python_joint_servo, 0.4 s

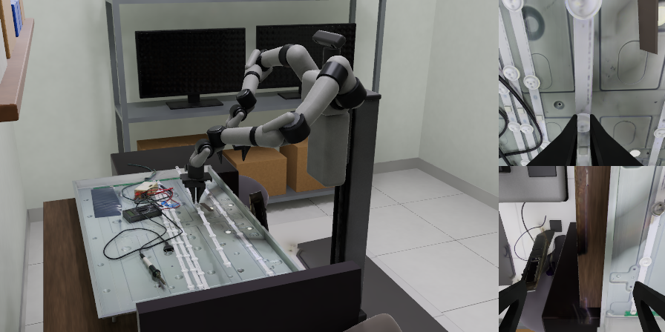R joints -53 73 -75 -141 -7 59 -57, 300 -190 162, -1 -1 -100, 100 -3 -1, 89. L joints -51 18 -63 -83 -24 49 -72, 509 40 112, 4 -1 -100, -100 5 -4, 10. Camera 912 1701 859, -32 -88 -34, -94 34 0
right.servo_j([-0.929, 1.281, -1.307, -2.457, -0.115, 1.023, -0.993])
right.gripper.move(0.089)
left.servo_j([-0.894, 0.308, -1.096, -1.446, -0.411, 0.857, -1.260])
left.gripper.move(0.010)

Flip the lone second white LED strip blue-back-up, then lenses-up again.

left.servo_j([-0.985, 0.414, -1.114, -1.765, -0.453, 1.068, -1.068])
left.gripper.move(0.005)
